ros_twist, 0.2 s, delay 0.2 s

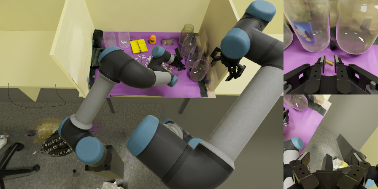R 301 -334 425, -3 1 -100, -85 -52 2, 85. L 636 -292 46, 13 -74 -66, -98 -18 0, 19. Camera -152 11 1017, 49 0 -87, 1 -100 1

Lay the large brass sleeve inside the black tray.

right_twist: {linear: {x: 0.000, y: 0.000, z: 0.000}, angular: {x: 0.00, y: 0.00, z: 0.00}}
right_gripper: {position: 0.085}
left_twist: {linear: {x: 0.025, y: 0.030, z: -0.002}, angular: {x: 0.03, y: -0.02, z: 0.01}}
left_gripper: {position: 0.000}
